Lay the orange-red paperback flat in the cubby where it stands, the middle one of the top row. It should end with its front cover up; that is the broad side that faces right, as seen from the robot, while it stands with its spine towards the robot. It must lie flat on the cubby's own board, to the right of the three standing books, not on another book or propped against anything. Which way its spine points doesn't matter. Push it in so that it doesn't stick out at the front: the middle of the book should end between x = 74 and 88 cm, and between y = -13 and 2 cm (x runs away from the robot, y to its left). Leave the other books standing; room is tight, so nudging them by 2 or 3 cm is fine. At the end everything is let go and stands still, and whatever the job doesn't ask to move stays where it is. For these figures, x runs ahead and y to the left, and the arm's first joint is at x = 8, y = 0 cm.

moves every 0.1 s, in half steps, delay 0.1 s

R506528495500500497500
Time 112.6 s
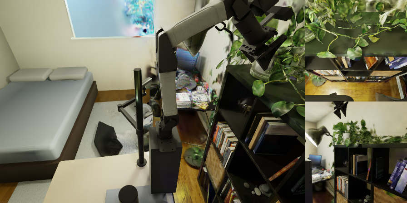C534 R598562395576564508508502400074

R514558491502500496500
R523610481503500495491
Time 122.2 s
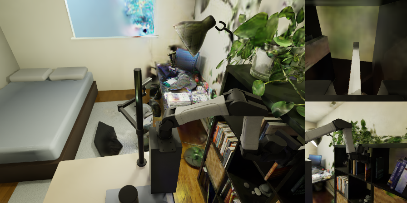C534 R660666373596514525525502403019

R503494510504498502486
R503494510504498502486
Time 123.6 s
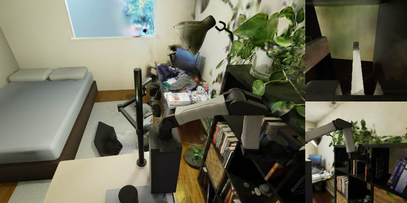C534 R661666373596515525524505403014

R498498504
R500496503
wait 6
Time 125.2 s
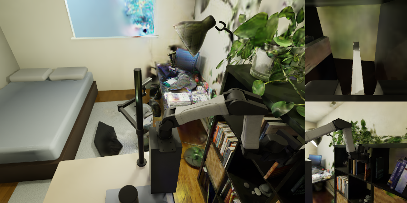C534 R660666374595515527526506404014

R457512486492500525500
R445520478487502531500
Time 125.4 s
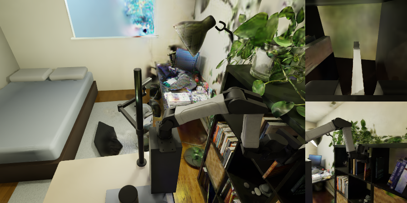C534 R658666375594519528527507404015

R436528470482502538500
R433536462480504542500
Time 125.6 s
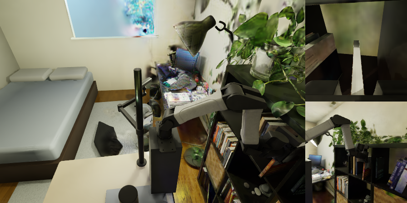C534 R654664376592526529529507404015

R425544456479506546500
R418552454478506549500
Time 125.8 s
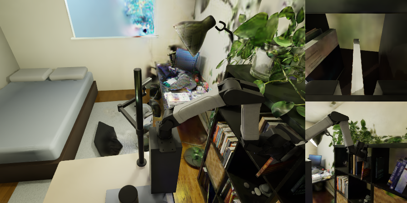C534 R651664376589534530530507405015

R412556450478508552500
R406560446478510555500
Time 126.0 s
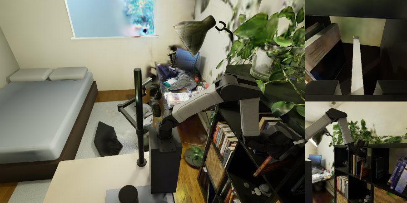C534 R647663376586541531531506405015

R402562441476512556500
R398564436476512556500
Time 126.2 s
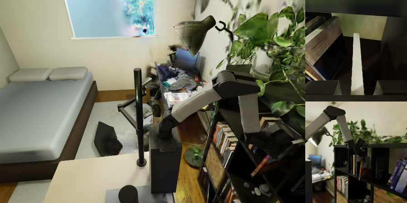C534 R643663376582549530531507405015

R404564437476512553500
R407560437477512550500
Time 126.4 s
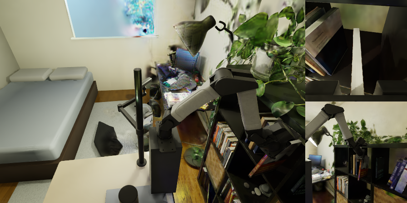C534 R638664374577557529531507405015

R423556441479512541500
R440548446481512531500
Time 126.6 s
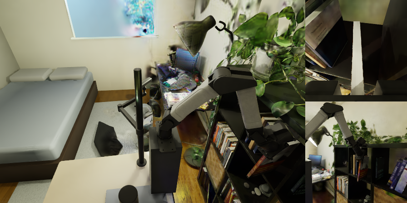C534 R634666373572563528530508405015

R440526446475494513490
R431506445467478498490
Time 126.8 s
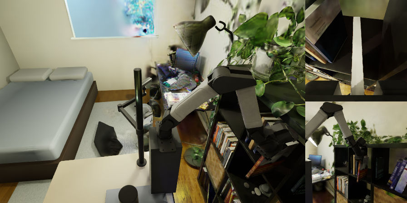C534 R633666373571564528531507405015

R421492446463464487490
R431476448460456476490
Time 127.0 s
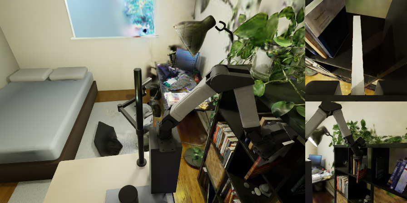C534 R625666372569566530538502408014

R452464454458450465490
R471450462457446455490
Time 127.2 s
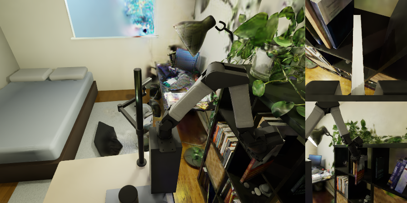C534 R617666370567566533547496412014

R489438465457444445490
R503426466456444438490
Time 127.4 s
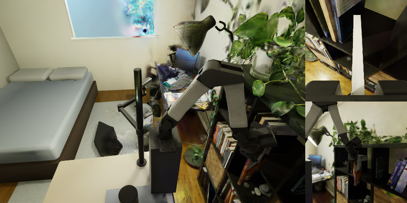C534 R612665370566565539557490419014

R516422466456448430490
R523422465455450426490
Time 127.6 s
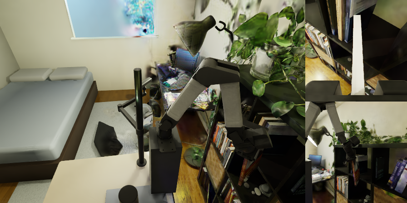C534 R609663370566562542564484425014

R532430466454454422490
R534436466455456420490
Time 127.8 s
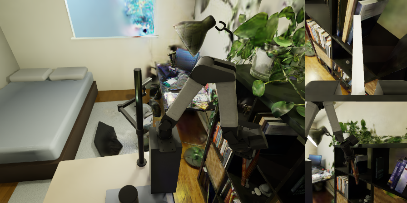C534 R607661370567556548570471435014

R537444467454458419490
R539448468454460416490
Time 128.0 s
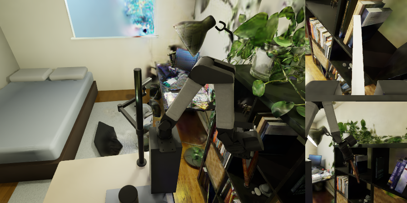C534 R606660370569553550571463440014

R537458469454462416490
R532474473455464420490
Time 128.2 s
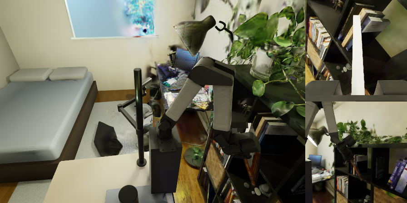C534 R607658370572544554569447451014

R523482478456468422490
R519482479458470423490
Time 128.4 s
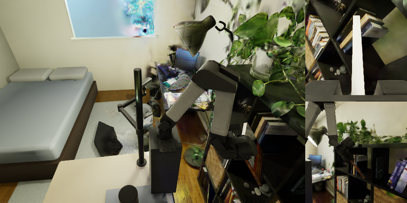C534 R607660370572539557567438458014

R519478479456472422490
R519474479456474422490
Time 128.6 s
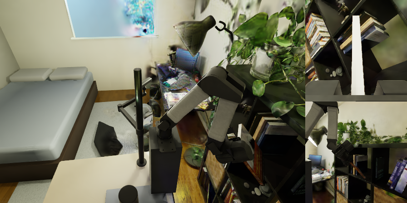C534 R606662371573534559563431463014

R519470479456476422490
R514470483456478425490
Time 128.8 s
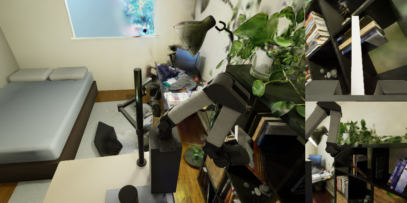C534 R606663371573531561558425468014

R510470484460482429490
R507470484461484434490
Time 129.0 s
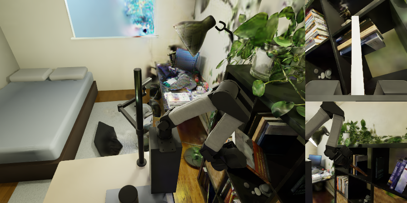C534 R606664371573526563552419473014

R509468482462486438490
R510468481463488442490
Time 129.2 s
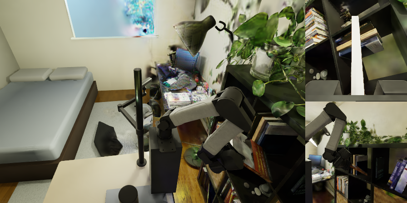C534 R605665372573522564546414477014

R513464479466492450490
R515464477470494455490
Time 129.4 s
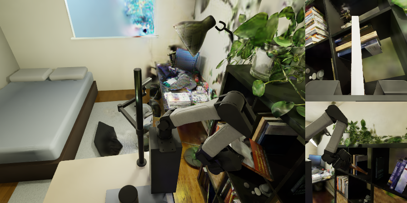C534 R605665372573520565542412480014

R515466474473496460490
R512470474474496465490
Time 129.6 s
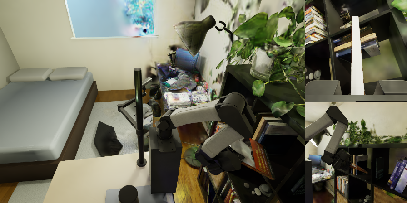C534 R605664372573518566539410482014

R511474475476498468490
R511476475477498469490
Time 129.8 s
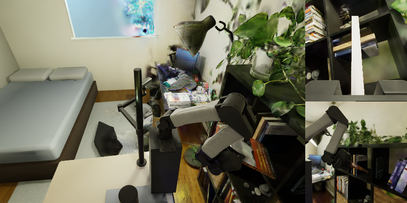C534 R606663372573517566537409483014

R511478478480500473490
R510478487481500477490
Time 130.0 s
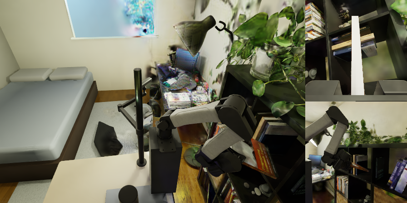C534 R606663370574516565534407485014

R508478494485498481490
R507480496489498486490
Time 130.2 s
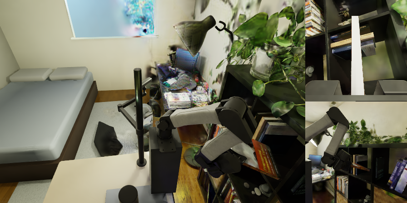C534 R606662370575516565530405489014

R506486498492498491490
R505492496496500495490
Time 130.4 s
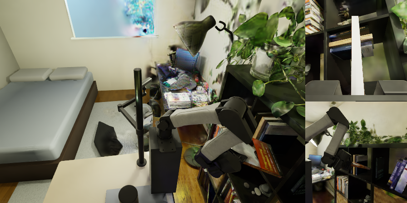C534 R607661370574515565527404491014

R503496497
R502498496
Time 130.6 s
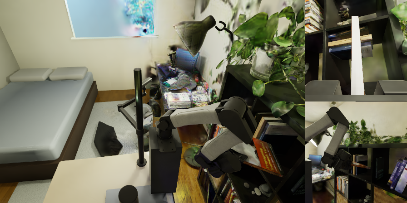C534 R607661370574514565526404492014

R502498496
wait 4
R492510506502496499490
R484522516503492497490
R478534523505488496490
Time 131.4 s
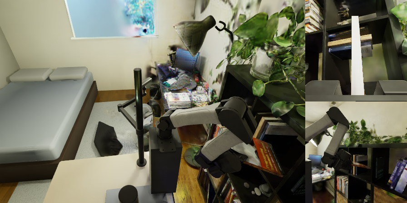C534 R607661369574514565525404492014

R474544532507484496490
R481542534503482495490
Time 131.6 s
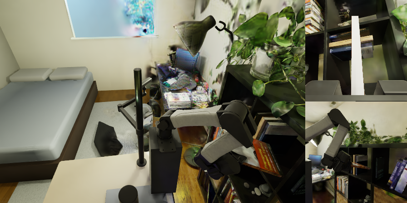C534 R605665371572513568526404490014

R493534532500482490490
R507532528497484487490
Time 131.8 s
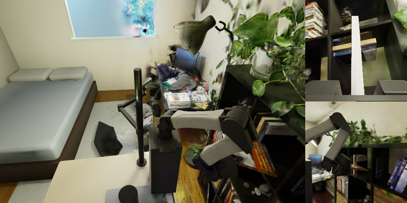C534 R605667372571511570524403492014

R516542529497484490490
R530542524497484490490
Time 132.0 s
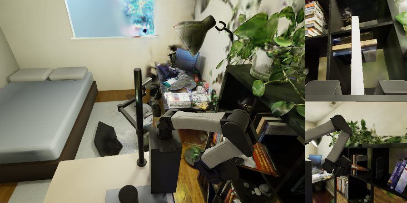C534 R606671372570511571523403493014

R546534521493482485490
R563532510493484482490
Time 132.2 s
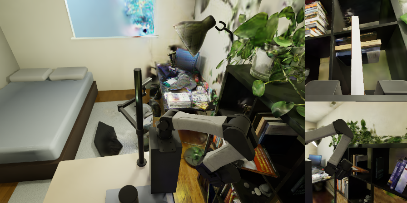C534 R611674373567510573519402495014

R571538504496486485490
R573546504498486488490
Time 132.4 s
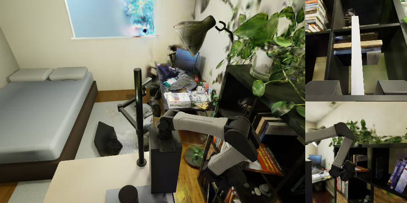C534 R616676372566509575514401499014

R578546506500486490490
R583550504499488493490
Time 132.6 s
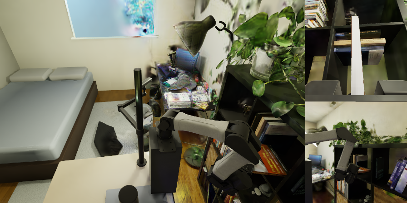C534 R624680370563506578508400501014

R583554504502490496490
R579564502505492503490
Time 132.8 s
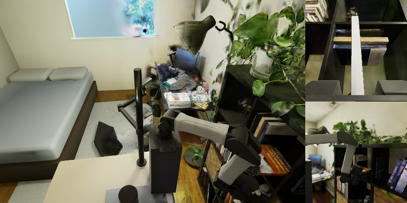C534 R632681370560504580501400505014

R574574501509494511490
R562580503512498518490
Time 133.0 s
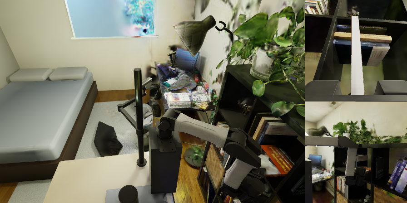C534 R638684369557502582495400507014

R558586504515498524490
R545588507517500530490
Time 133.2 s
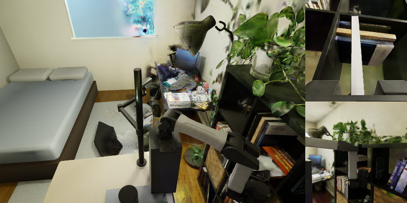C534 R643687369555502583493401507014

R538590508518502532490
R525586508517504533490
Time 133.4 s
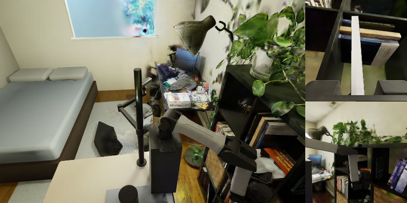C534 R646690368554501584493400506014

R515584509516506529490
R510576510514506527490
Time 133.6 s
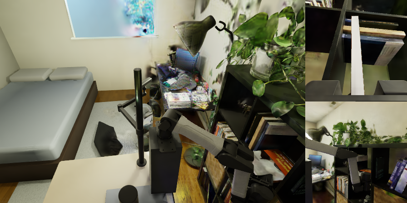C534 R647694368554501584495400505014

R509568508512506524490
R509558508512506524490
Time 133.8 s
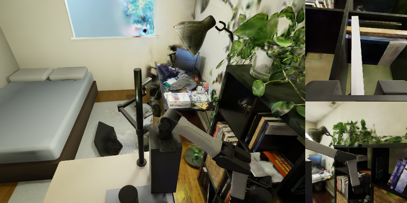C534 R647699369554501584497400503014

R512550508511506522490
R514540507509508521490
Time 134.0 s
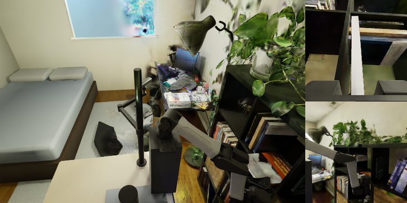C534 R647700369553501585498400503014

R511536507508508519490
R511534507508508519490
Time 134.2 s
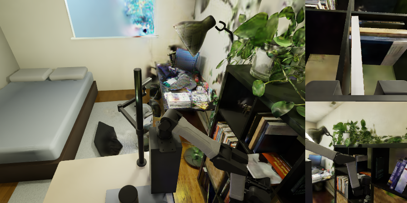C534 R647701369553501585498400503014

R509532505508508519490
R509532505508508519490
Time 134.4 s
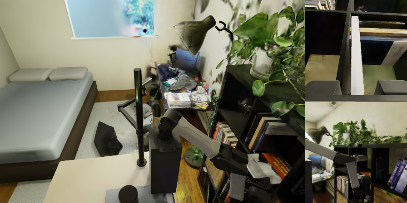C534 R647701369553501585499400502014

R509530505507508518490
R511528504507508515490
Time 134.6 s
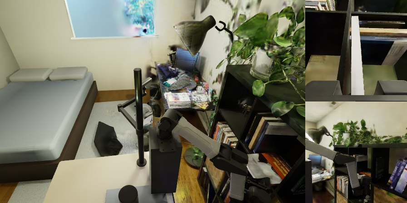C534 R648702369553502585501400501014

R508524501505508512490
R505516496504506507490
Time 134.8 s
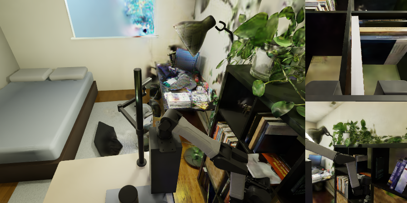C534 R648704370554502584504400500014

R501510494502504506490
R501502494
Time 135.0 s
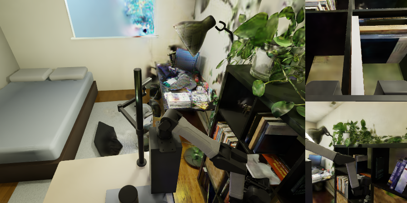C534 R649705370555503583506400500014

R501502494
R499502496
R499502496
hold
R499502498501500502540
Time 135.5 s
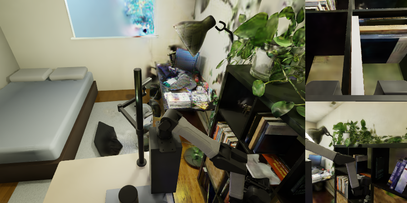C534 R649705370555503583506400500014

R500502500501500502540
R500502500501500502540
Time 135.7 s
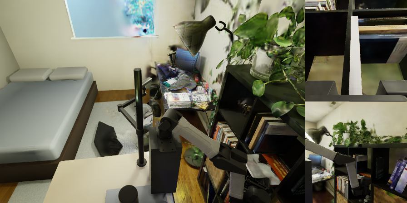C534 R649705370555503583506400500031

R500502500501500502524
R497506503503500503506
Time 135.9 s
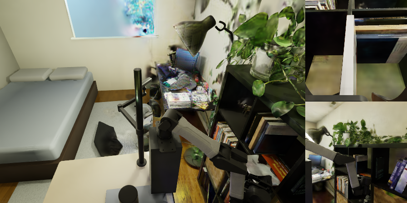C534 R649704370555503583505400500062

R495508504
R496508501
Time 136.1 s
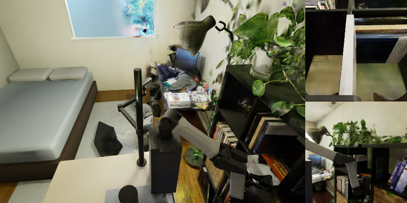C534 R649704370555502583505400500066

R494508502
R494510502
